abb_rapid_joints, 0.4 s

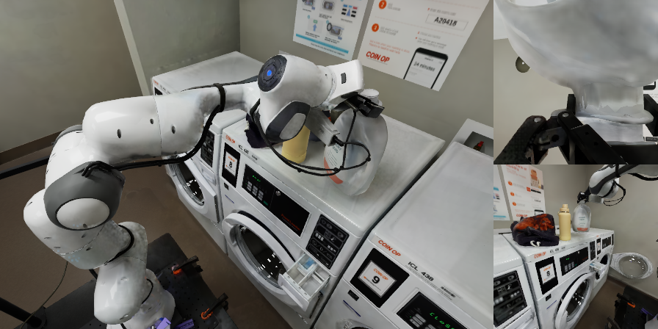R joints -29 -9 12 -109 6 166 -6, 679 -202 313, 87 -26 -43, 29 96 0, 59. Camera 40 -434 663, 48 54 -69, 75 -66 0
MoveAbsJ [-29.4,-8.7,12.5,-109.0,6.2,166.1,-6.1], vmax, fine, tool0;
g_MoveTo 59.1;

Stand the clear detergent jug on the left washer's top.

MoveAbsJ [-27.7,-12.1,10.4,-110.8,10.9,164.3,-11.0], vmax, fine, tool0;
g_MoveTo 18.5;
